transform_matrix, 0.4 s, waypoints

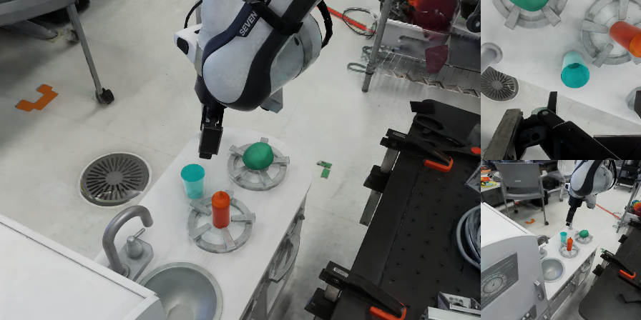R 663 -48 180, 16 9 -98, -48 88 0, 78. Camera 309 438 820, 33 -56 -76, -86 -50 0
matrix: -0.863 -0.480 0.160 0.663 -0.472 0.877 0.088 -0.048 -0.182 0.000 -0.983 0.180; gripper: 0.078

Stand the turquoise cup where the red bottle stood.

matrix: -0.871 -0.457 0.182 0.648 -0.447 0.889 0.095 -0.044 -0.205 0.001 -0.979 0.207; gripper: 0.079
